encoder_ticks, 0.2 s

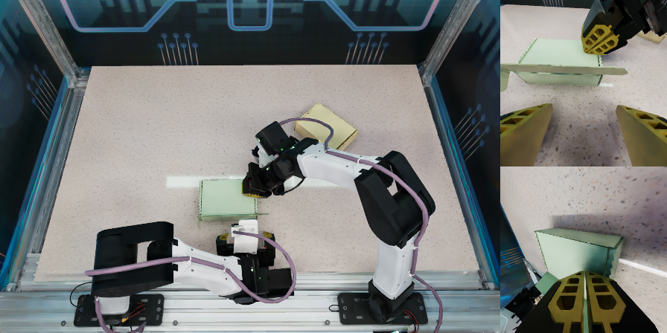R joints 37 108 69 -28 -27 42, 283 7 52, -2 57 -82, 2 -82 -57, 0. L joints -85 107 51 -27 -58 -83, 166 12 40, 85 0 -53, 2 -100 3, 85. Camera -163 7 951, 50 -1 -86, -1 -100 0
2471,3281,2832,1725,1738,2520,0,1081,3265,2633,1740,1393,1100,85

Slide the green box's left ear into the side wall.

2474,3287,2835,1720,1744,2527,0,1105,3346,2726,1701,1380,1063,85
